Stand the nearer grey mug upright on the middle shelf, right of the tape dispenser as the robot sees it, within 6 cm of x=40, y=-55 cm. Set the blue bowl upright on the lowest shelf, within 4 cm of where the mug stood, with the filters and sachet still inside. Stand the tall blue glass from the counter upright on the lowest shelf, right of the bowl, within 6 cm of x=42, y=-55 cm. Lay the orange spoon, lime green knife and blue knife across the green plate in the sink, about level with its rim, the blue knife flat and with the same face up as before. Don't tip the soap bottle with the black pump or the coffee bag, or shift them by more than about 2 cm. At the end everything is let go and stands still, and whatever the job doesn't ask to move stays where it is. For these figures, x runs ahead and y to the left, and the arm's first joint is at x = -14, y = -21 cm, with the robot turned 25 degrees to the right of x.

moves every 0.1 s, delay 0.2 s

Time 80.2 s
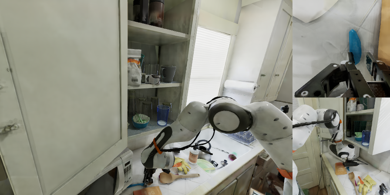C516 R504693397473596494517499401026e576544352

R499506503
R501505502
R501502502
R502502501500501500474
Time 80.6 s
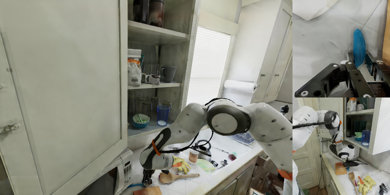C516 R503694397473596495518500402026e575545352

R502502501500501500474
R502501501500501500477
R503499500500501500478
R503499500500501500478
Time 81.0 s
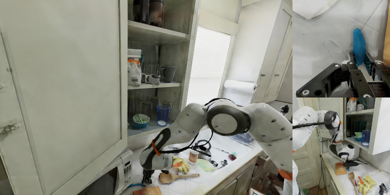C516 R502694397473596496517500402022e574545352

R503499500
R503499500
R503499500
R503499500
R503499500
R502499499
R502499499
R502499499
R502499499
R502499499
R502499499
R502499499
R502499499
R502499499
R502499499
R502499499
R501499499
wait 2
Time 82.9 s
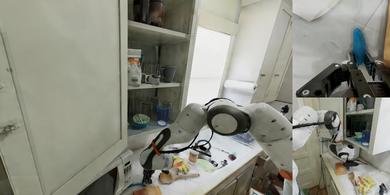C516 R503694398473596496516501401022e575545352

hold
R500496499
R500493499
R501491501500501500490
R502489502500503500490
R504489506500508500490
R506489508500512501490
R508489511500516501490
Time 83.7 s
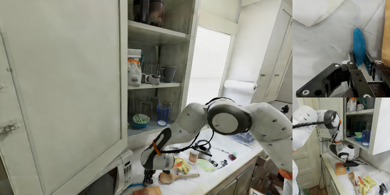C516 R505694398474596496515500401022e575545352

R509489512500518501490
R509483511501516501490
R508477509501513501490
R512461504501508501490
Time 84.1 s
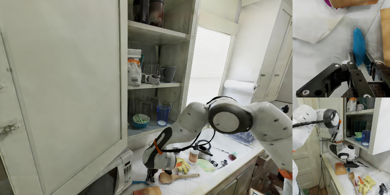C516 R509693401474597500500500400022e576543352

R516446500501504501490
R534436496
R551430492499500500490
R569430489498499499490
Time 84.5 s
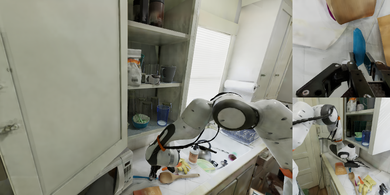C516 R515686404475597503491501400022e580537349

R579431488498498498490
R586437490498496498490
R589444491498495499490
R591455497498493500490
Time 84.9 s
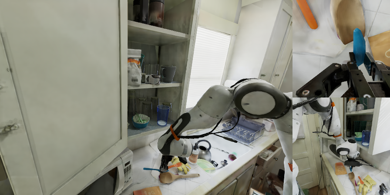C516 R534670404477597505489502401022e593522343

R592464503498492501490
R592474510498491502490
R590481515499491502490
R587489521500490503490
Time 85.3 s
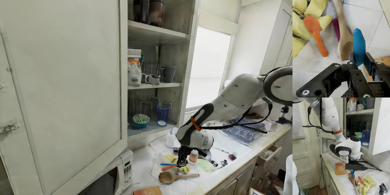C516 R563660405479598503492501400022e610511337

R585495525500489503490
R584499528500489503490
R583501531500489503490
R583504535500489503490
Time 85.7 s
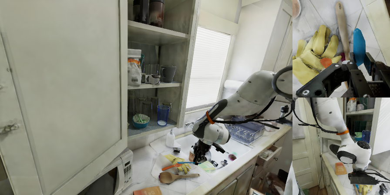C516 R593659410478598500498500400022e621509337

R584508540500489502490
R583515548500489502490
R582521554500490501490
R576532562500490501490
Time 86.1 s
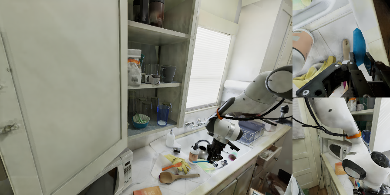C516 R620660416476597499506500400022e626510342

R571541569499490501490e500551583
R555554577499491501490e503564590
R541565584499491501490
R524576587499492501490
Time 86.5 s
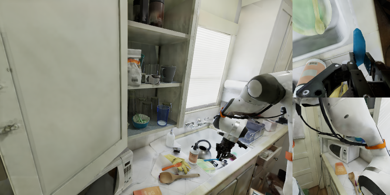C516 R644667428475597498513501401022e627518357

R513583588499493502490
R500588582499494502490
R492589576500495503490e515599558
R489580560500496503490e516587543
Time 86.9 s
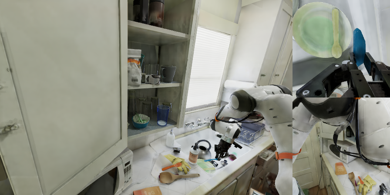C516 R653685447476597495518499402022e629536378

R489569548501498503490
R494547535
R497530528
R497517524
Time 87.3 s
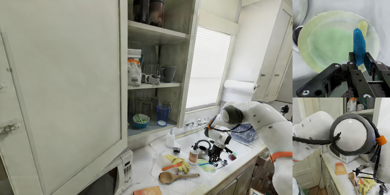C516 R651707459475597493521498402022e631558390

R497510522
R496509520
R496510518
R496512517
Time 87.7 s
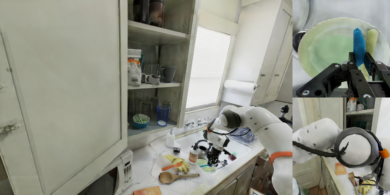C516 R652713461475597493521498402022e632565392

R496513516
R496510516
R496507516e509512503
R496505517e509509502
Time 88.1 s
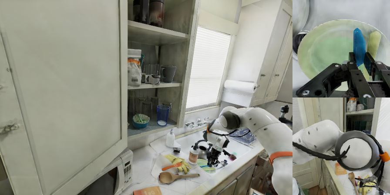C516 R652716461475597492522498402022e633566393

R497503516
R498502515
R499502514
R498502512
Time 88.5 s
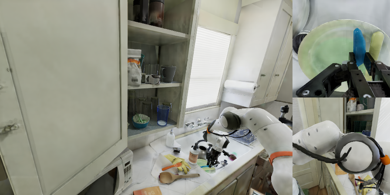C516 R651717462474596493521499402022e634567393

R499503508
R500503504
R500502501
hold
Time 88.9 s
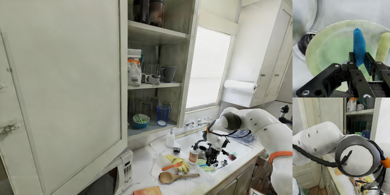C516 R650717465474596495521500402022e635569393

hold
hold
hold
hold
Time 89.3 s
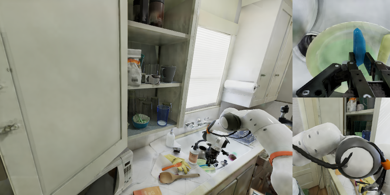C516 R651717465474596495521500402022e635569394

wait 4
R500500499
R500501499
R500501499500500500514
R500501499500500500512
R500501499500500500512
R500501499500500500505
hold
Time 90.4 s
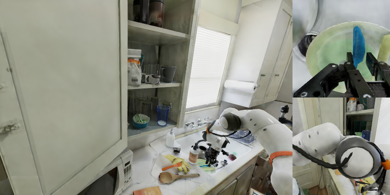C516 R651717465474596495521500402032e635569394

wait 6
R500485499
R500468499
R496446491500500499500
R493427481500501497500
R485423460500502495500
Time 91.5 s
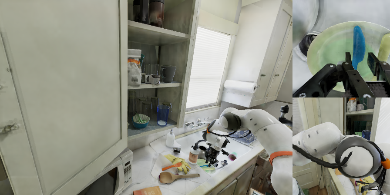C516 R651716466474597495521501402034e635567393

R477425441501502492500e473408456
R470436422502503490500
R466444408502503489500
R461450402502504488500
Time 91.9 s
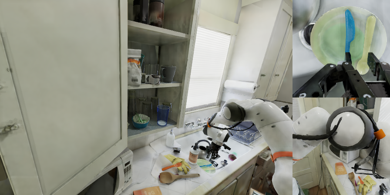C516 R648698461479598498520502402034e630550386

R458453402502504488500
R451458408502504489500
R445462414503504490500
R436472427503504491500
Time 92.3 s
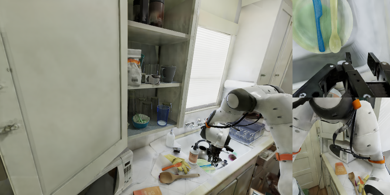C516 R636688437492600501517502402034e620531372

R429480438503503493500
R423484456504503494500
R420485471504503495500
R419481488506503496500
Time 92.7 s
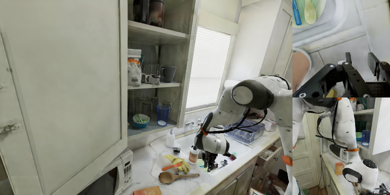C516 R615682417502600504516503401034e608522357

R419477499507503497500
R420473511508503497500e474497463
R420470519508504498500e476500467
R423474525507504498500
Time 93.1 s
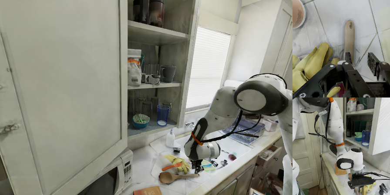C516 R589678412506599510516509402034e596520344

R425478529507504497500
R439494531506504496500
R451509531505504495500
R473525528503503495500
